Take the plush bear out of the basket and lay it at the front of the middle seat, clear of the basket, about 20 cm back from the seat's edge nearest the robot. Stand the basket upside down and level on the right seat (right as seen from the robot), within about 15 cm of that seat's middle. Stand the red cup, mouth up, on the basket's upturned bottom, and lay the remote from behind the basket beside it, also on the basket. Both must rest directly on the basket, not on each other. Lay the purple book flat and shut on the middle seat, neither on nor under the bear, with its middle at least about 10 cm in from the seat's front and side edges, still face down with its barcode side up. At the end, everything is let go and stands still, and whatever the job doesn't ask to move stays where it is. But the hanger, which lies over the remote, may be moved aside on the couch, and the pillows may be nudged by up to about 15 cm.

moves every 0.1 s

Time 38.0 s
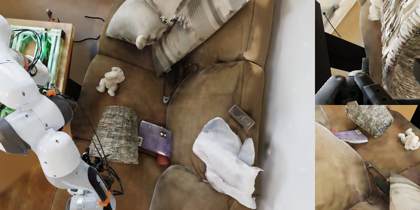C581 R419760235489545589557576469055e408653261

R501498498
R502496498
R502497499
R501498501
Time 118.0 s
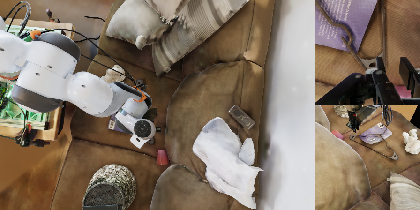C581 R490786260505600501599495511024e427631293

R504524501499494501500
R503521501499494501500
R501519500499495502500
R500514499499496502500
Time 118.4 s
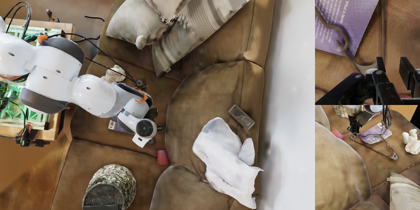C581 R491792261505600502599495514024e428636293

R500512499499496502500
R499511500499496502500
R499511501499496502500
R498511501499496502500
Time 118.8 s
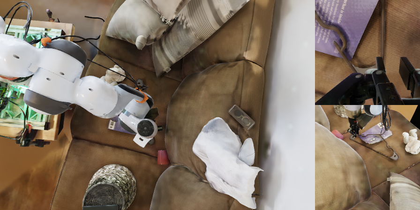C581 R492795261505600502599495516024e428639292

R498510501499496502500
R498508500499497502500
R497505500499497502500
R497503500499497502500
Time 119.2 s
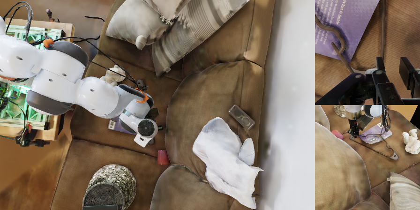C581 R492797261505600502598495517024e429641292

R497502500499498502500
R496501500499498502500
R496501500
R496501500
